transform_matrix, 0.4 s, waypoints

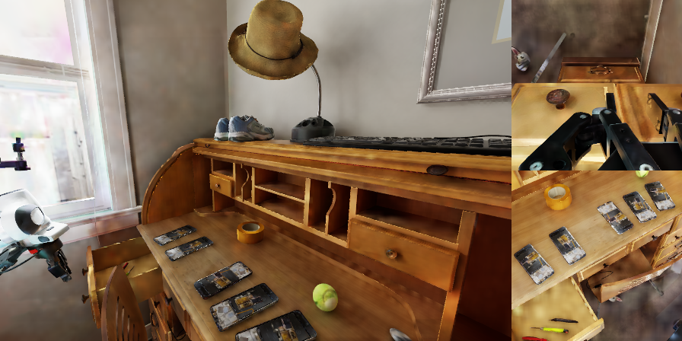R 344 310 123, 26 -4 -97, 21 98 1, 33. Camera 232 -642 638, 78 60 -19, 61 -79 0
matrix: -0.945 0.206 0.256 0.344 0.201 0.979 -0.044 0.310 -0.260 0.010 -0.966 0.123; gripper: 0.033

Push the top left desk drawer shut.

matrix: -0.932 0.214 0.292 0.378 0.204 0.977 -0.065 0.305 -0.299 -0.002 -0.954 0.047
